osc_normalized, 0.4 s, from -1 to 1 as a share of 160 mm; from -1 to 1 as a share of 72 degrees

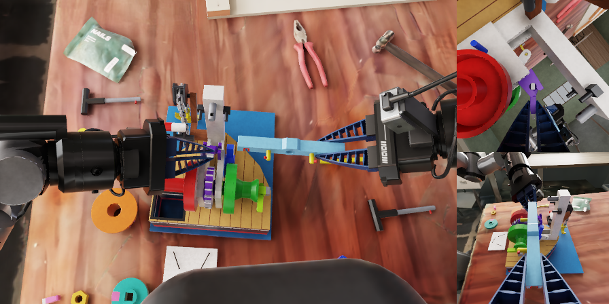R 331 -167 258, 13 85 -50, 99 -15 0, 18. L 360 13 199, 15 -90 -41, 79 -14 60, 8. Camera 134 -7 775, 37 -3 -93, -7 -100 0

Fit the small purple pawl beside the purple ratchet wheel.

[0.000, 0.000, 0.000, 0.000, 0.000, 0.000, 0.95, -0.021, 0.000, -0.016, -0.015, -0.102, 0.003, 1.00]
